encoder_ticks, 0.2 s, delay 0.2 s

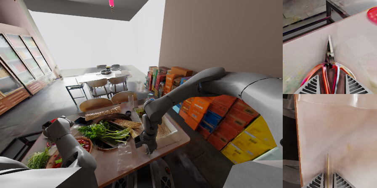R joints 20 -20 -120 -122 72 -66 1, 152 -34 16, 0 -1 -100, 96 29 0, 13. L joints 54 -5 -51 -97 -15 52 43, 261 717 24, 15 68 -71, 98 -21 1, 37. Base. Camera -120 26 664, 86 -3 -51, -3 -100 0
2280,1821,688,655,2864,1301,2065,13,2661,1997,1473,941,1880,2643,2538,37,0,0,2048

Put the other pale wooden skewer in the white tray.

2280,1821,687,654,2861,1301,2067,15,2665,1997,1472,941,1880,2645,2535,37,0,0,2048
